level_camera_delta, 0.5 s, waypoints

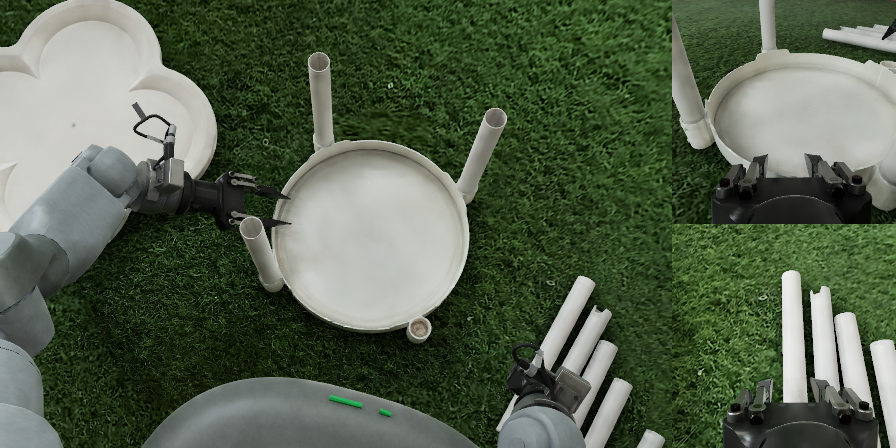R 307 1196 130, 24 88 41, 85 1 -52, 43. L -84 1207 387, 83 56 3, 4 0 -100, 41. Camera 1244, 0 96 29, 100 0 0

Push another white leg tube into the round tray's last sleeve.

R497536500500500500495 L500500500500500500501
